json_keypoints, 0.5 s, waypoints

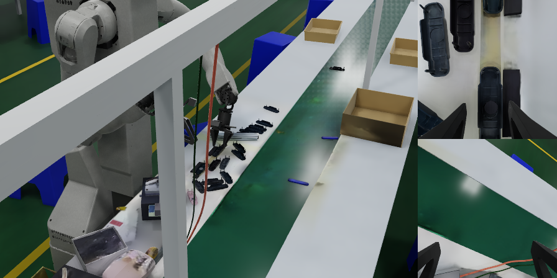R 453 -244 318, 79 1 -61, 32 -86 40, 89. L 345 200 37, 1 -46 -89, -100 -2 -1, 42. Camera 1150 -1560 1169, -38 78 -49, 90 44 0
{"right": {"points": [357.9, -245.3, 391.4, 435.1, -197.3, 295.9, 470.3, -291.0, 339.8]}, "left": {"points": [343.7, 255.6, 143.7, 314.5, 199.4, 37.2, 376.4, 200.5, 37.6]}}

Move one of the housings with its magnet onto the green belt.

{"right": {"points": [358.0, -245.3, 391.4, 435.1, -197.3, 295.8, 470.3, -291.0, 339.7]}, "left": {"points": [342.1, 254.3, 128.1, 321.9, 198.2, 21.8, 364.4, 198.9, 21.8]}}
